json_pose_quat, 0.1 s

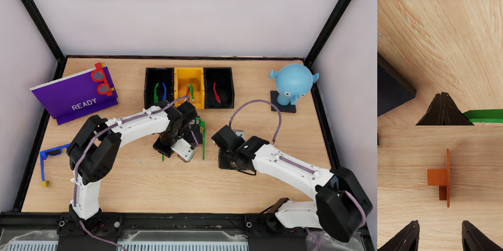R 207 -160 76, 33 2 -94, -3 -100 -4, 40. L 253 56 57, 0 6 -100, -87 49 3, 0. Camera -164 -6 964, 50 -1 -87, 0 -100 1
{"right": {"position": [0.207, -0.160, 0.076], "rotation": [0.015, -0.986, 0.020, -0.167], "gripper": 0.040}, "left": {"position": [0.253, 0.056, 0.057], "rotation": [0.016, -0.503, 0.864, 0.024], "gripper": 0.000}}

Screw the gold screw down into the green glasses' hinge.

{"right": {"position": [0.213, -0.165, 0.073], "rotation": [-0.007, -0.984, 0.030, -0.177]}, "left": {"position": [0.250, 0.058, 0.060], "rotation": [-0.003, -0.497, 0.868, 0.000]}}
